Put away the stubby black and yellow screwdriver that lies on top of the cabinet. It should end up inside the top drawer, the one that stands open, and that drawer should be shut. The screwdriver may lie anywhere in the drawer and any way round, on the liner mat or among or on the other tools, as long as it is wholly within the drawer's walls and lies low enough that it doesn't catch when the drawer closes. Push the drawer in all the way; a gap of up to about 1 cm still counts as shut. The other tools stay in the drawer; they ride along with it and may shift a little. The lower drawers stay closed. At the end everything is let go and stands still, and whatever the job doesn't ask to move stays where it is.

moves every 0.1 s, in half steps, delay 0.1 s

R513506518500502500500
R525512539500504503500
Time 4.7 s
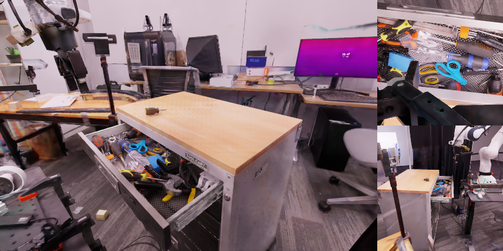C523 R424527381512599501426508566083e365424281

R550524573501508504500
R572534602498514507500
R591546625497516508500
R600554641495518510500
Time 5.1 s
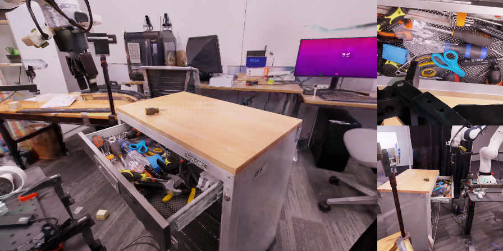C523 R430529392510599502428506569083e373421292

R604558651496518511500
R605560655496518511500
R603560657496518511500
R603558657498518510500
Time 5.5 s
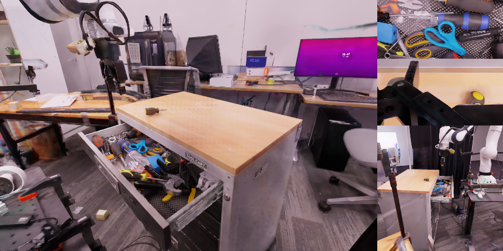C523 R444536412505600501434503575083e391420314

R598554648498518510500
R593550636497518508500
R576540606495514507500
R562530581494512505500
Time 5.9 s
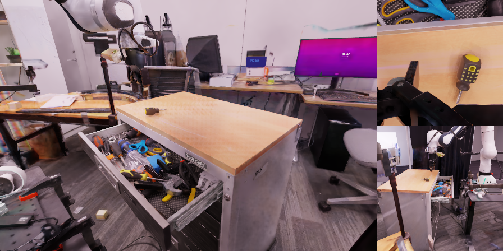C523 R457543432501600502439499579083e408427331

R542518549494508502500
R525508523496506501500
R514502507494504500500
R507498496494504500500
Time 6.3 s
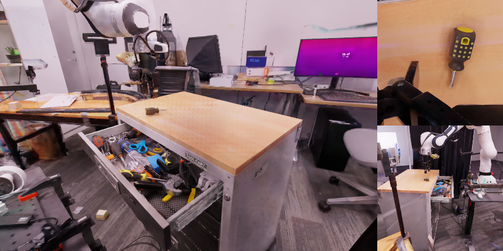C523 R461546439499600502441497581083e414433338

R505498493494504500500
R503500492496502498500
R505502493
R503504495
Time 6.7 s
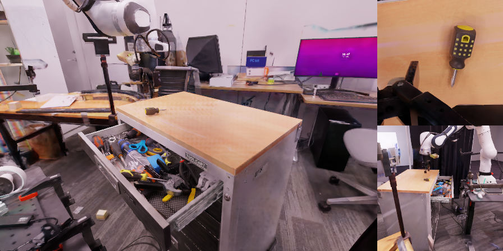C523 R462545438499600501442499581083e415433338

R502502496
hold
hold
hold
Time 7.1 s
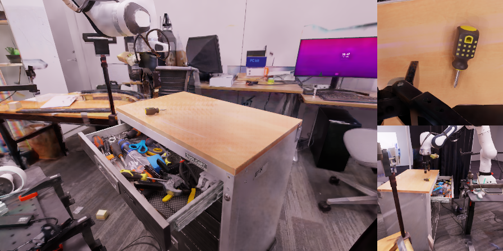C523 R462545438499600500442500582083e415433338

R494516505500510500500
R488532510500520500500
R483548514500526500500
R484560519502526499500
R489568518502518499500
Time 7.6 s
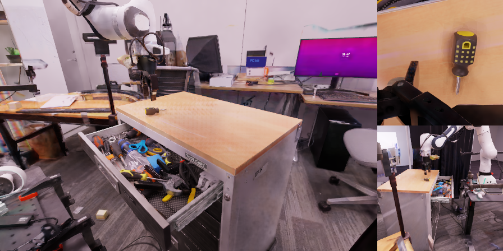C523 R459550438499600498451501587083e415435340

R496570514503510497500
R499568508504504499487
R502564506504502499487
R503542503504502499460
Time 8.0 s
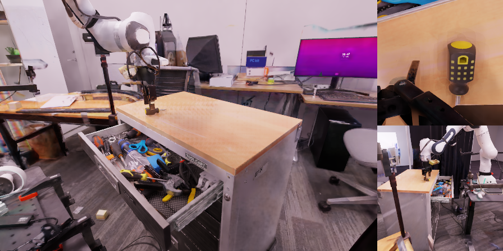C523 R459560440499600498455501589072e417438344

R503524503504500499460
R500506503504500499460
R500498503504500499460
R500496503504500499460
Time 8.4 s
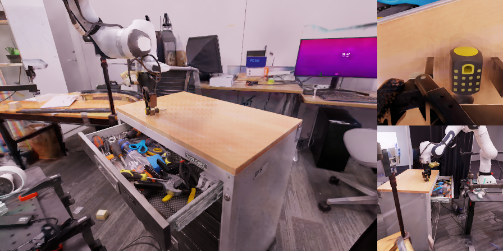C523 R459564440499600498455501589042e418440346

R500496503504500499460
R498496501504500499462
R499496498502500499471
R496484495502500499471
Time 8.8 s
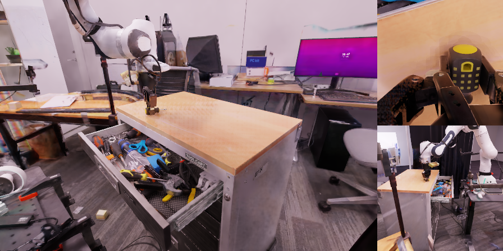C523 R459563441499600500455500589029e418439345

R496470495500500500471
R496444495
R495422494
R492418491
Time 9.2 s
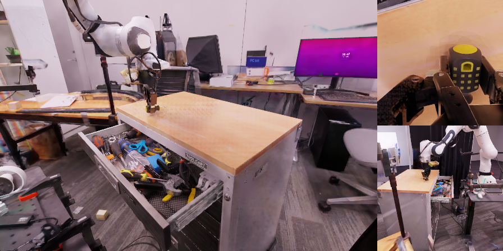C523 R460559441501600501455500589029e417438344

R489424491
R488448492
R485470495500500506490
R485488497498500507490
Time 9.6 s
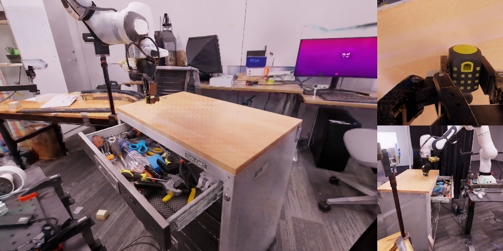C523 R461550441503600501455501589029e415435341

R483496496498500507490
R483498496498500507490
R483498496499500508490
R487496498498500507490
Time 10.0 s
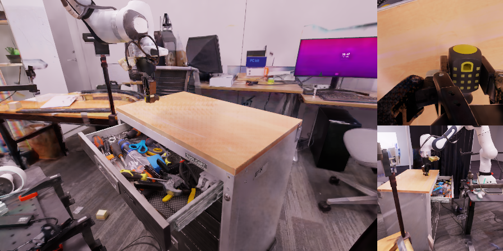C523 R460550440502600500455501590029e414434341

R493496498
R499494498
R501494502
R504494502
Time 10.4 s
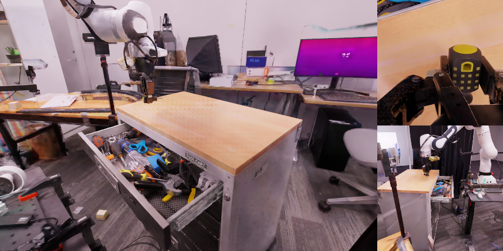C523 R458549440500600499455500589029e414434341

R504496502
hold
hold
hold
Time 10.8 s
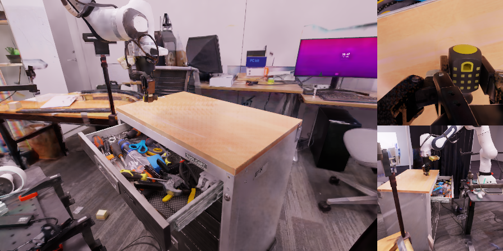C523 R459549440500600500455500589029e414434340

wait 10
R478506493500496500490
R453512482500492500490
R411520463500484500490
R375522444502476499490
R351524431503472497490
R339524420505470496490
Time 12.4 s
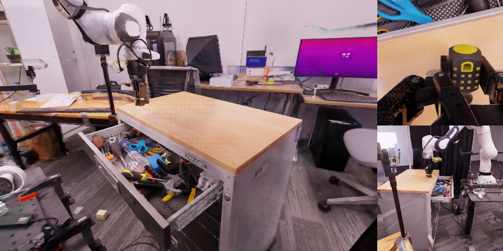C523 R441554436497600498445500583029e409431338

R338536425505468496490
R342548436506466495490
R368574469506476495490
R389594500506484495490
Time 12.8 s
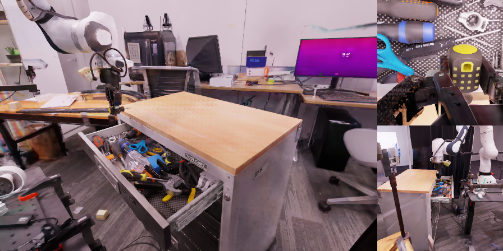C523 R419561429497600498434500575029e404429337

R433612520506494495490
R461626534505498496490
R486620530
R504608526
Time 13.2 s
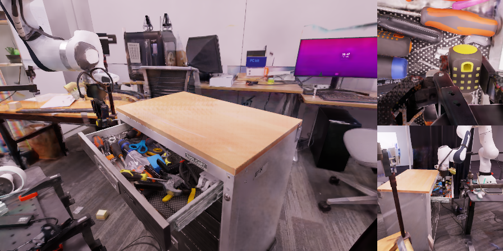C523 R408576430497600498431499572029e404433343

R510582523503502495490
R510562521503502495490
R507546520505502493490
R504538517505502493490
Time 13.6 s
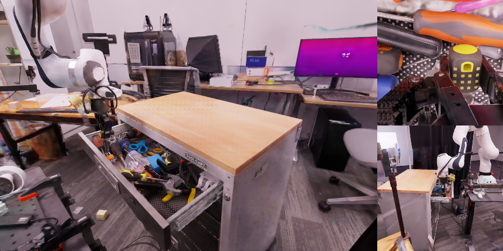C523 R409588431497600498431499573029e408439351

R505526515505502493490
R505518512503500495490
R503510510503500495490
R505508509503500495490
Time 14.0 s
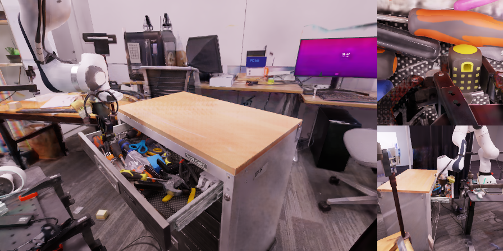C523 R409590432497600498431499573029e408441353

R505506509503500495490
R504506507503500495490
R504506507
R501504504
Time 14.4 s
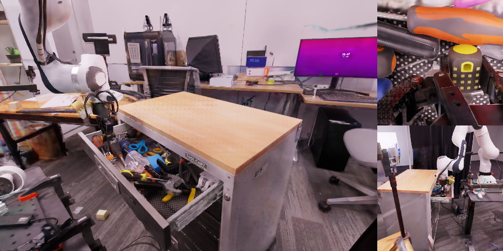C523 R409591433499600499431500573029e408441353

hold
hold
hold
hold
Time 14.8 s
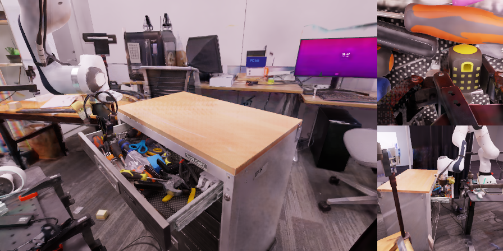C523 R409591433499600500432500573029e408442354

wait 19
R500500500500500500515
R500500500500500500515
R500500500500500500515
R500500500500500500509
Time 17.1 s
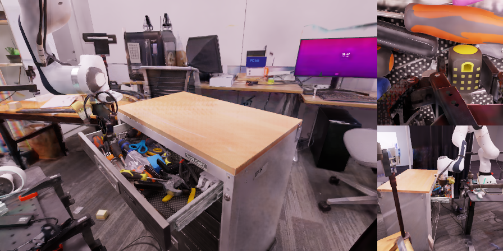C523 R409591433499600500432500573043e408442354

hold
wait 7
R501472502
R501448502
R496410493
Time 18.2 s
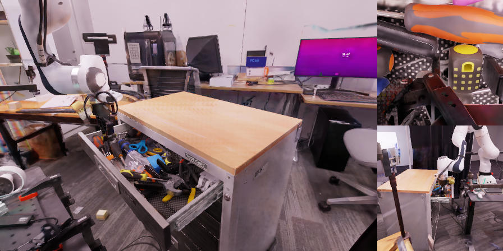C523 R410589434500600501432499573044e407439351

R487378479
R465382443496500498487
R443400406492498494487
R421436365489498491473
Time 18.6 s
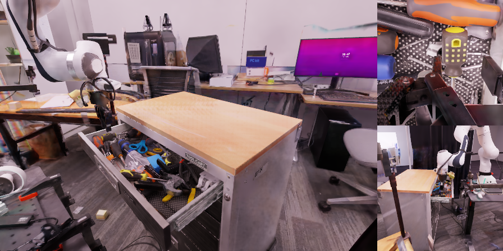C523 R408576433502600501432501573033e403434345

R406464338488500489482
R409494336490502488470
R419512345491502487477
R454546382494502484485
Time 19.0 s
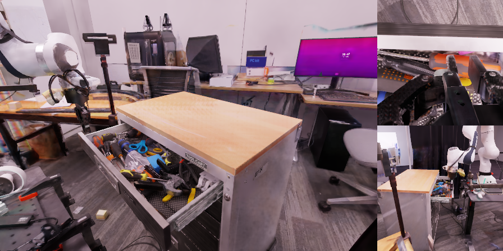C523 R395575412507600494431509572007e396427336

R482574415495500485493
R508584454497500487500
R521588482498502491500
R525568508500502494500
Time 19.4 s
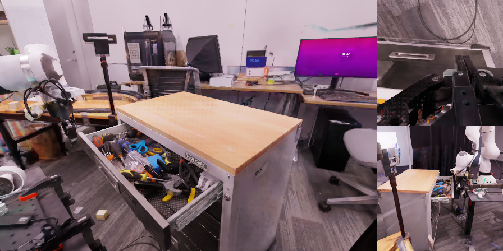C523 R394585401515598492432517571000e395427337

R524546524502502496500
R522522534503500495500
R518508537505500496500
R516502534505498496500
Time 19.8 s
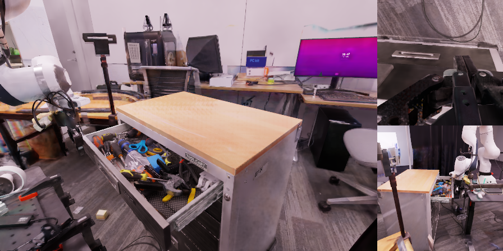C523 R398590403517598492432518572000e397431343

R516502531505498496500
R522502534505498493500
R532502544506500492500
R553500565509500489500
